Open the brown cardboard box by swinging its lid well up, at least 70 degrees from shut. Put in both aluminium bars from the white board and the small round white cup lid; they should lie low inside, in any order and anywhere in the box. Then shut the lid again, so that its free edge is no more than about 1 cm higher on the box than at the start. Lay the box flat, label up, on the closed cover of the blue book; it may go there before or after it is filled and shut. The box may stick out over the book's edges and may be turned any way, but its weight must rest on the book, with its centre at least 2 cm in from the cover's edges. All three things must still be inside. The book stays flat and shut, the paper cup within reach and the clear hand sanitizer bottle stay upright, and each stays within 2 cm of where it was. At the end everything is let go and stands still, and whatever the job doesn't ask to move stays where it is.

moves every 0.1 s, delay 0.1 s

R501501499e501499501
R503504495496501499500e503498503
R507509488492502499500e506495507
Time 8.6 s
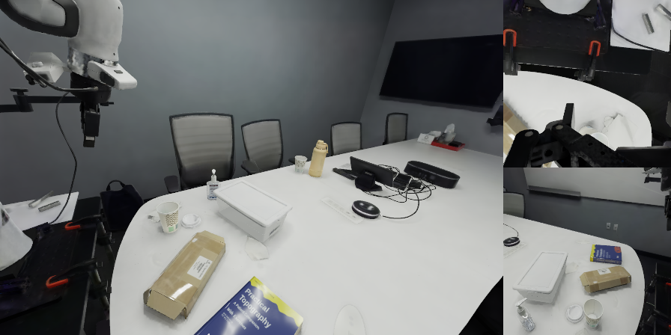C525 R391546381464593504443475578088e316456318

R512515480486503498500e511492512
R517521472480503496500e516489517
R523525465475504495500e521487522
R528527460471504493500e526485528
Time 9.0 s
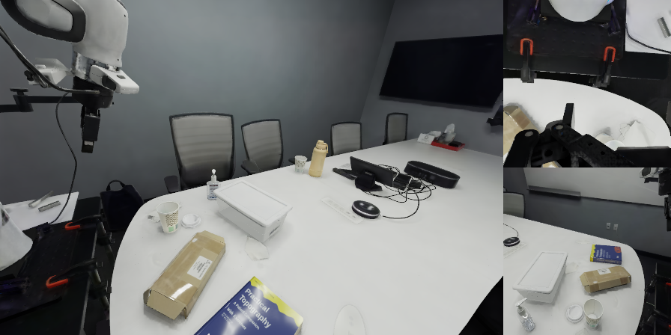C525 R393550376465594493444485582088e319454320

R534528455469504491500e531484532
R539527452466503489500e535484536
R543526451465501488500e540485539
R547524452464499486500e545486542
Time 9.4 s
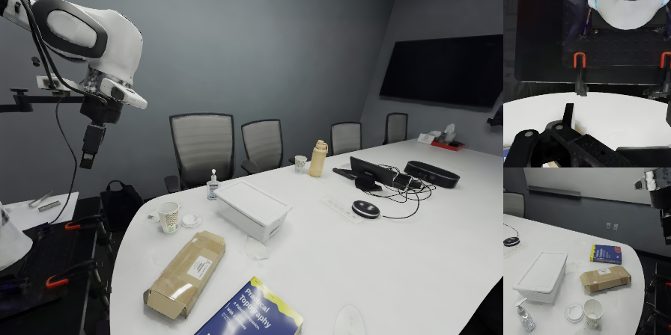C525 R401558362473590466446515583088e326451327

R551522455464496485500e550489544
R555521459465494483500e555492545
R558521466467491482500e559495545
R561523474470487482500e563500545
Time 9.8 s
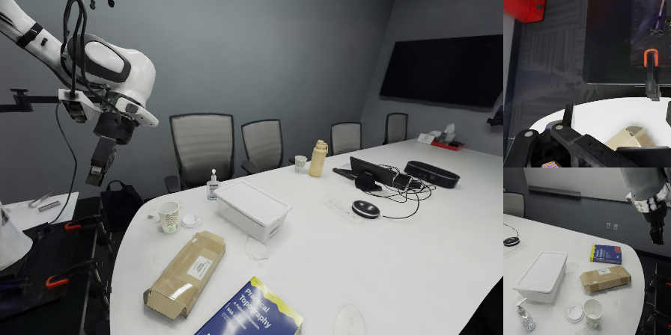C525 R414564348488575434447551568088e338448337

R563526484473484482500e565504545
R563531494477481482500e567509544
R562538504482478483500e568514542
R558545514487476484500e568519539
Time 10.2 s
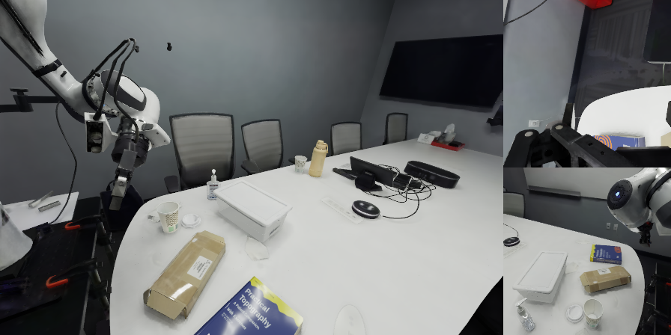C525 R430571342513553416450576540088e354448348

R552553523492474486500e567524536
R545560532497473488500e566528533
R537567539502473491500e564531529
R528572545506474494500e561534525
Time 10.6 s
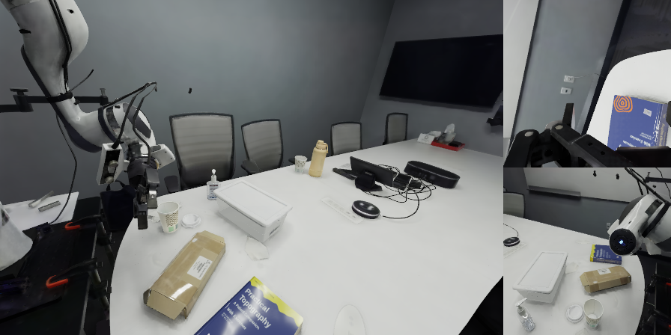C525 R444584347544540419453587518088e371454358

R518575548510475497500e558536522
R509576551513476499500e554538518
R500576551515478501500e550538515
R492573551516481503500e546538512
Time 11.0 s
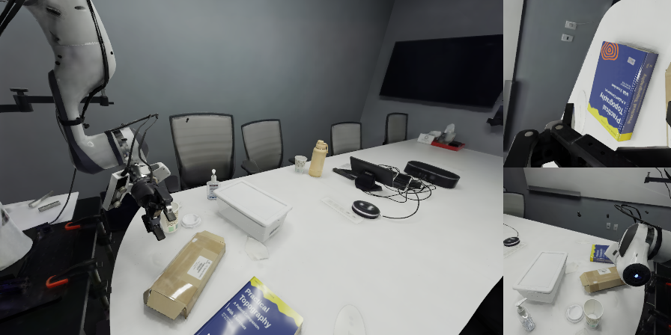C525 R448604361565543438453587511088e386463365

R486569549517483505500e541537509
R482564547517485506500e536535506
R480556543517488506500e532532504
R480548537515490506500e527528501
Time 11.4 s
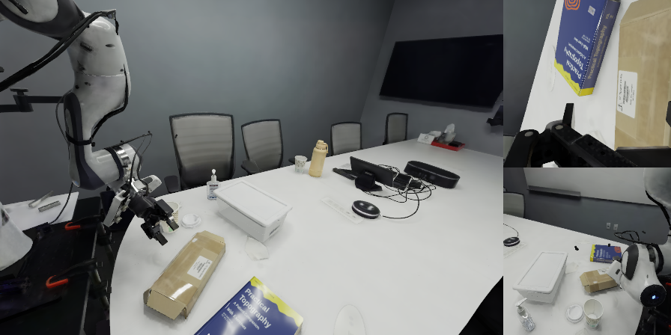C525 R443623375574553458447584514088e396472369

R482540532514493506500e522524500
R486531525511495505500e517518498
R491521518509497504500e512512496
R496513511506499503500e508507495
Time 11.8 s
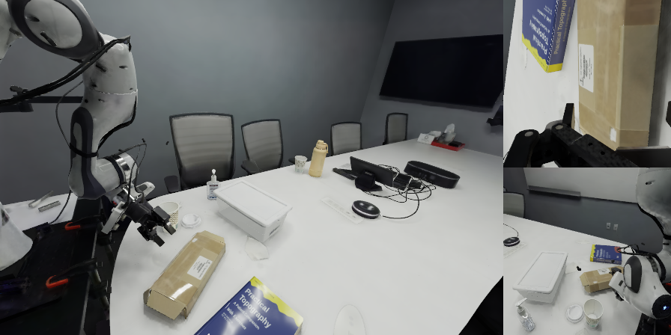C525 R437634383574560471442580518088e402479371

R500507507504500502500
R502504505504500502500
R502503505503500502500
R502503504503500502500
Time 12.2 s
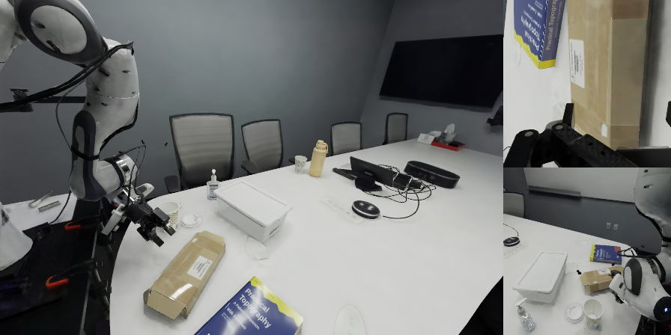C525 R436635384574562473441579519088e403480371

R502503504503500502500
R502502503
hold
hold
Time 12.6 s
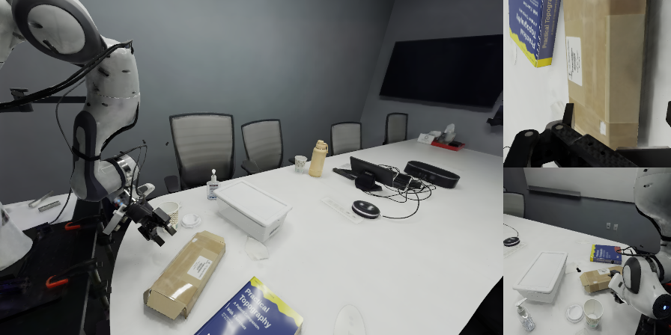C525 R437636385573563474440577520088e404480370

hold
hold
hold
hold
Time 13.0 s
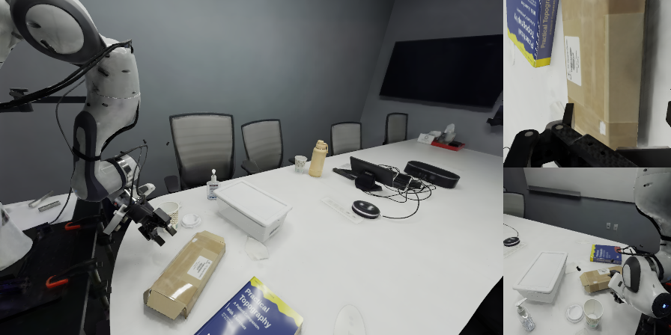C525 R437636385573564474440577521088e404480369

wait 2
R507507497
R515514494
R524523490
R530530487
R528532487
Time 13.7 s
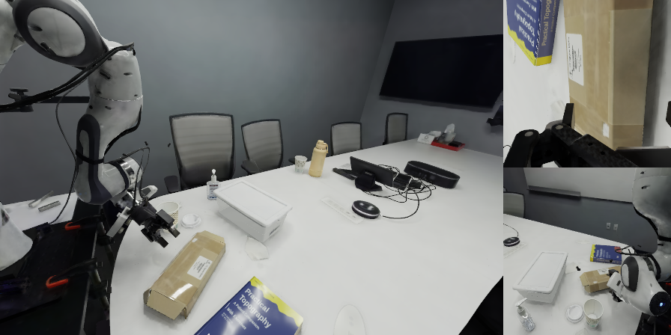C525 R441638385574563475440578521088e406482369

R525530488
R520524491
R517517493
R515512495
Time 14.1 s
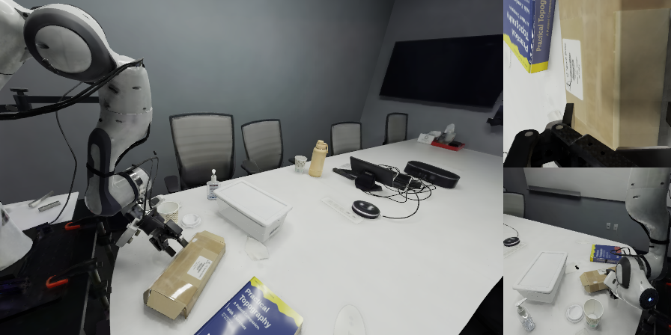C525 R448645381573563475441577521088e410488367

R514509495
R511504496499499500500
R508500496498499499500
R505496497497499498500
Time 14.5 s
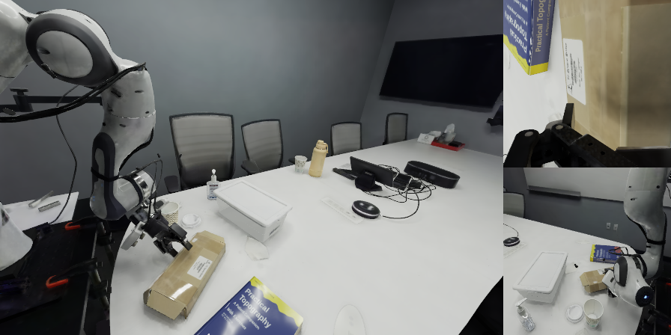C525 R451647381573563475441578522088e412490367

R504493497496499496500
R503487497496499493500
R502482497495499491500
R500477498494499489500
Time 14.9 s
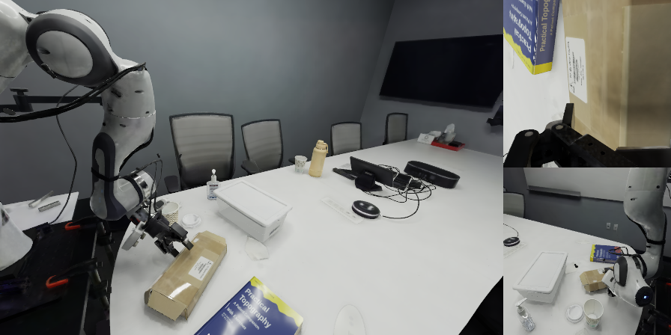C525 R452646380575561475443579521088e412490367

R497473498494500488500
R496468497494501486500
R496465496493502485500
R498462495494502486500
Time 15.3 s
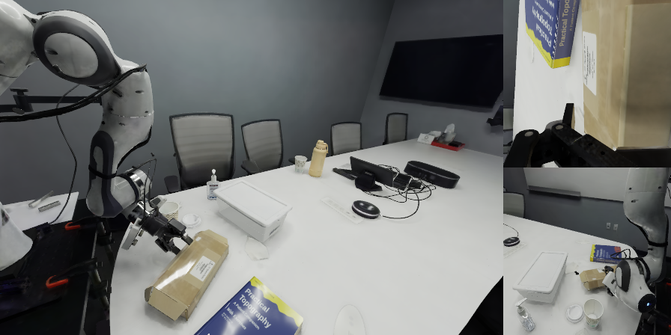C525 R453641381581552473451585517088e410490370

R500460494495501488500
R503459493496501492500
R506458491497502495500
R508457489497502496500
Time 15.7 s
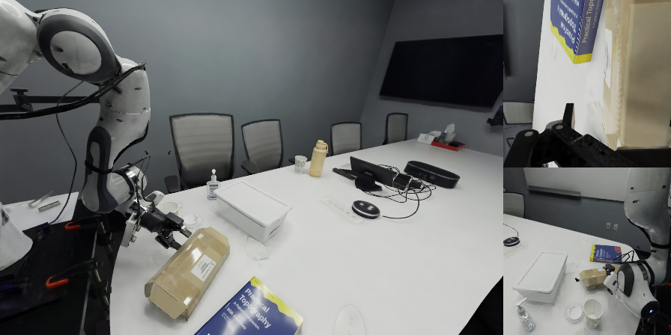C525 R454634381586544472459590515088e408488373

R508458488497502498500
R510464486499501506500
R512469485500501513500
R516471483502501518500
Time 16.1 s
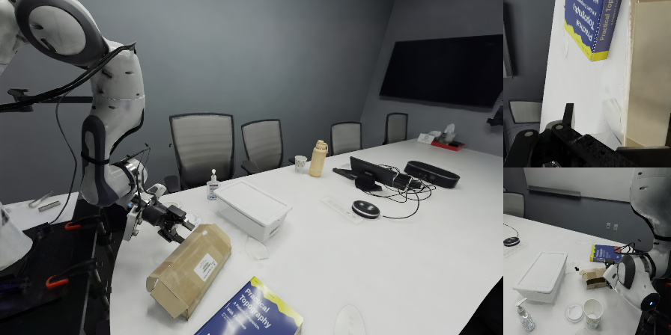C525 R457626381585544473459590517088e404480369

R520471482503500520500
R521473482504499520500
R522476484504499520500
R523480487504498520500
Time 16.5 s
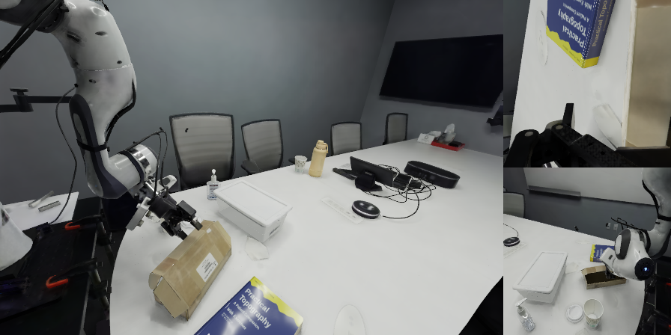C525 R462621377574562475442578523088e398470358

R524485489504498520500
R524489490505499521500
R524492491505500521500
R525494491506500521500
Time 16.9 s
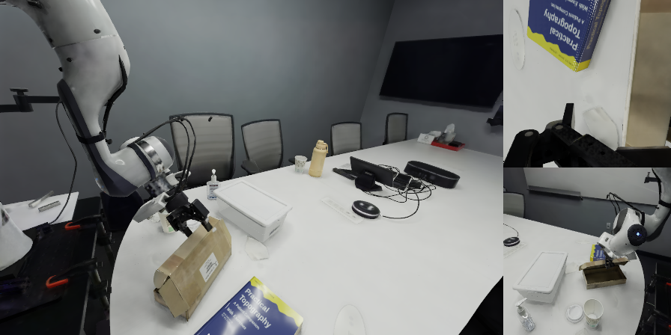C525 R469617374559578480427563527088e395465350

R526496492506499521500
R527499493506499521500
R527503494507498521500
R527508495507498521500
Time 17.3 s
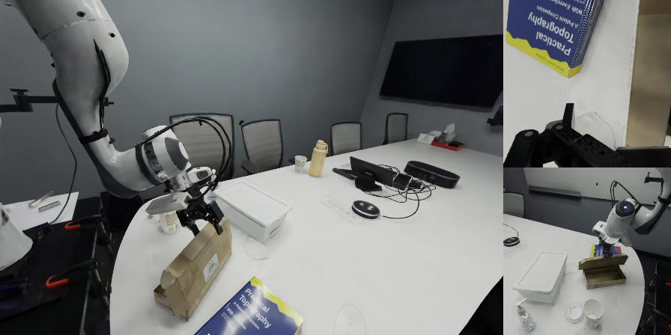C525 R475615371541590485416544531088e396466344

R526512495508497522500
R522514497507497521500
R519515497507497519500
R514514498505498516500
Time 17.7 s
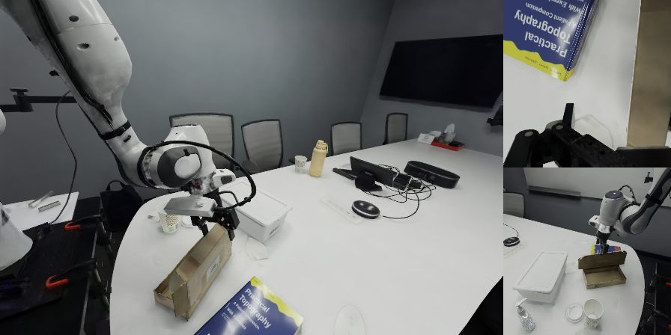C525 R483615368524597492409525533088e400469338

R510514501504498514500
R505512503503498511500
R502510505502498510500
R499508505501499507500
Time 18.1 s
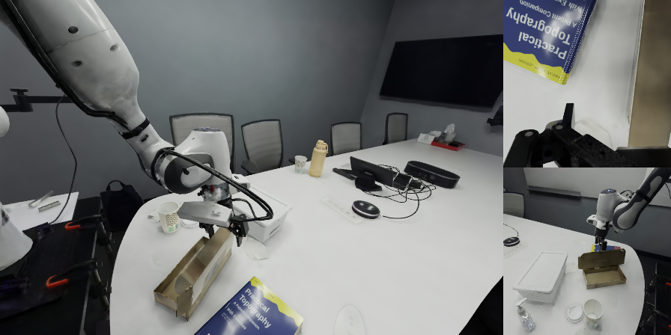C525 R487617367514599496407514533088e403474331

R497507504501499506500
R496506504501499505500
R495505503500499505500
R494505503500499505500
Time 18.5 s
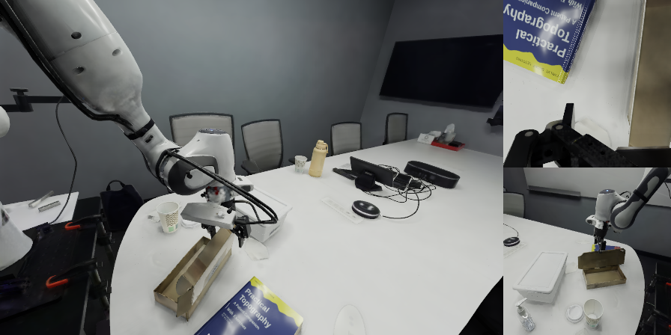C525 R488618367512599497407512533088e405475330

R494504503500499505500
R495504503500499504500
R498503502
R499502500
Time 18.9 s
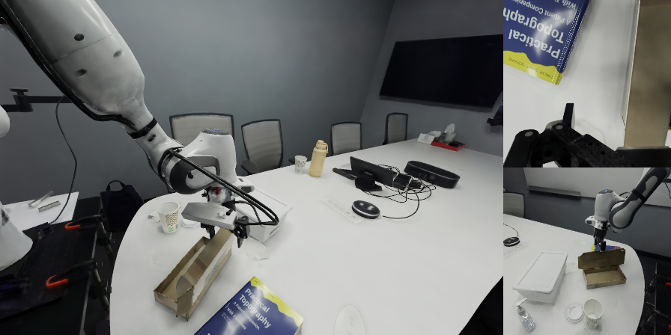C525 R487619368509600497406509533088e405476330

hold
hold
hold
hold
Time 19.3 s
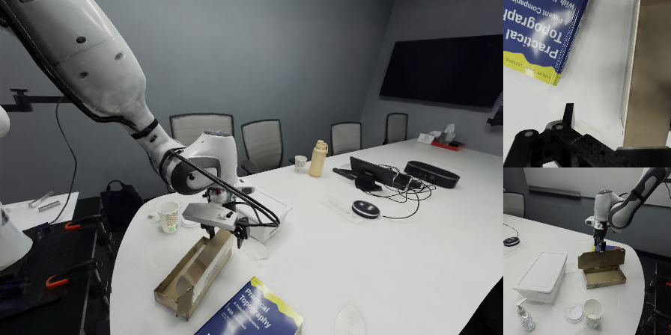C525 R487619368508600497406508532088e405476330

hold
R497488501
R493476502
R484458505500498500500
R475443506499496500500
R457433511498493501500
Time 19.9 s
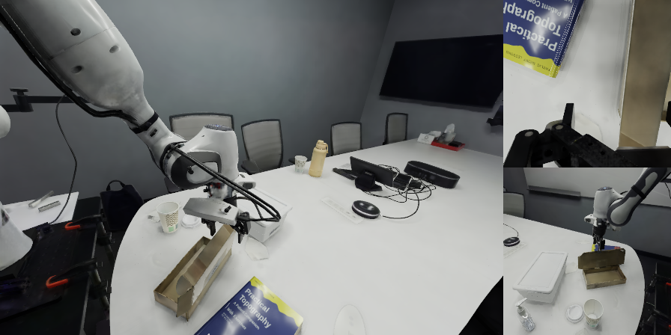C525 R487614371507600500406507532088e403474329

R442431515496491502500
R428436518494490503500
R419444518493490502500
R414453516491492502460
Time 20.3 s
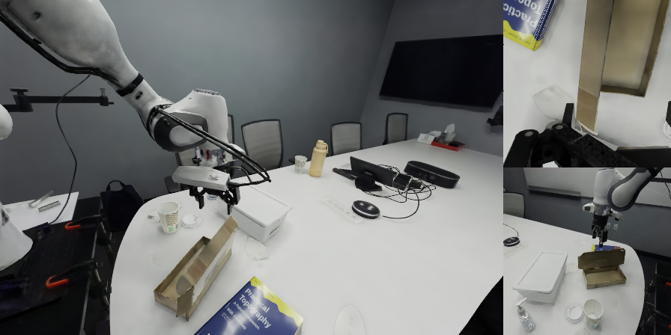C525 R474595381503600503403502524088e389461333

R413460512490494501460
R413467507489497500460
R415470503488499498470
R418473501487501496480
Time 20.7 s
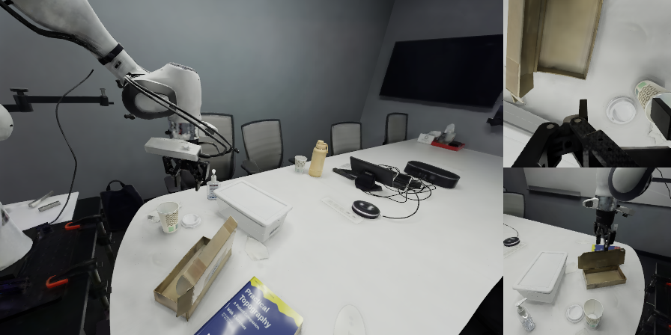C525 R449585393495600503401494516060e365451348

R420473502487503494490
R421474502488506493500
R422476503490509492500
R422480503492513491500
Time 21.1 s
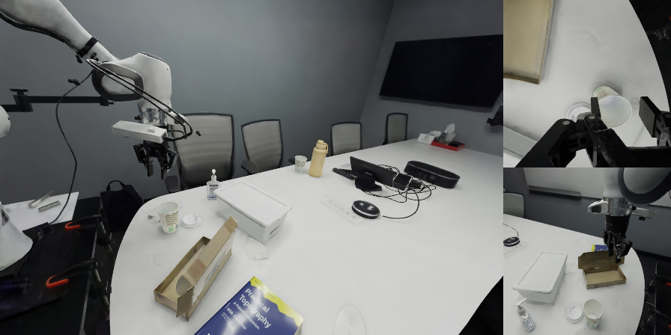C525 R422580400492600495402493517044e336450362

R422483503493515491500
R422487503494516491500
R423490503495516491500
R423493503496516491500
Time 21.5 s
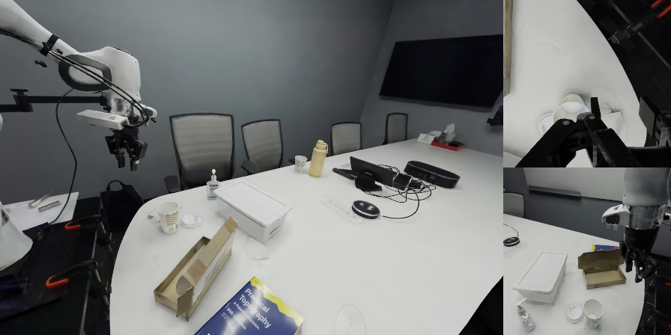C525 R396577406492599489404495526044e310456358

R423496503497516491500
R424500503499515490500
R424503503500515490500
R425506501502512491500
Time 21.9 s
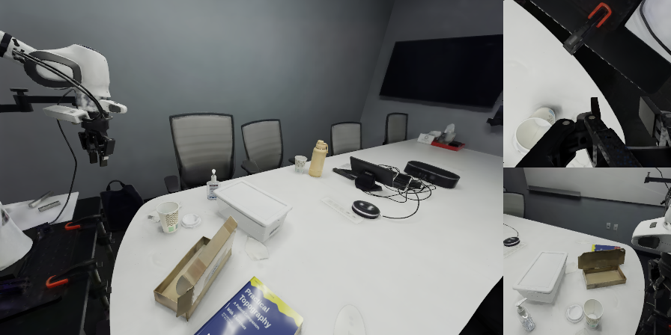C525 R369577410493599486407498537044e294464343

R426509501503510491500
R428513500506505492500e483538424
R428517500508501493500e494534426
R430522498512494494500
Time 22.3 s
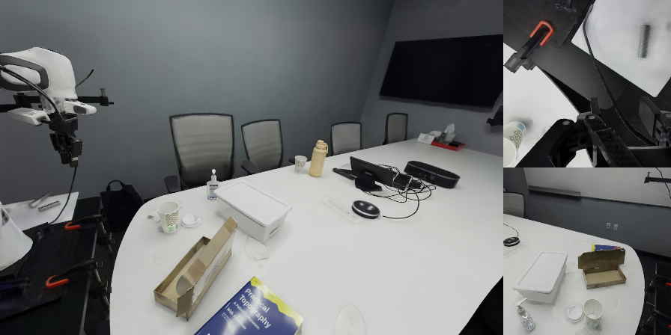C525 R342581412495599488409500541044e289472323

R433526498515488494500
R439532499519481493500
R443536499521476493500
R457537500520475492500e523503467
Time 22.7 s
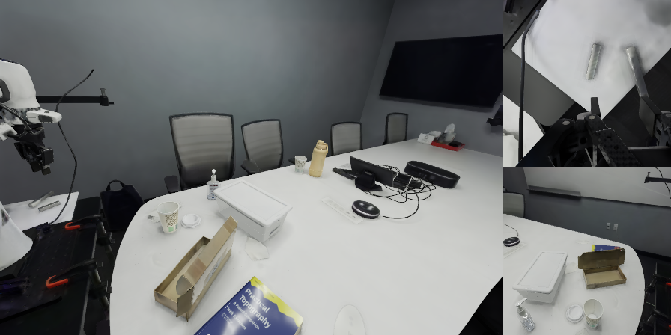C525 R316591411497600499403497525044e292478305

R468537501519475493500e515496487
R484530504514481495500
R495524506509488497500
R502512508506494498500
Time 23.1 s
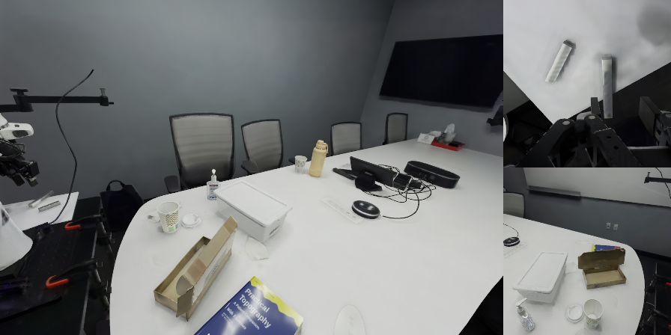C525 R304602409501599516400501499044e296480297

R504503511504498499500
R503498512503500500500
R503496512503501500500
R503495512504502500500
